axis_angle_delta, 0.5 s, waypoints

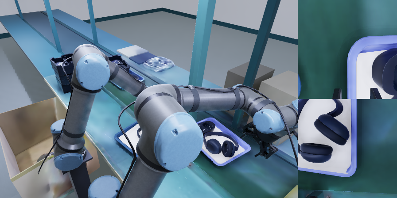R 594 -415 222, 5 37 -93, -13 -92 -38, 87. L 576 -78 81, 37 -5 -93, 92 -12 37, 34. Camera -140 -644 905, 51 65 -56, 79 -62 0

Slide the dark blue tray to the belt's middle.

right position: 0.0 0.0 0.0; rotation: 0.10 -0.27 -0.96 0.2; gripper: 8.8
left position: 0.8 -0.1 -2.0; rotation: -0.39 0.21 -0.90 0.1; gripper: 3.5
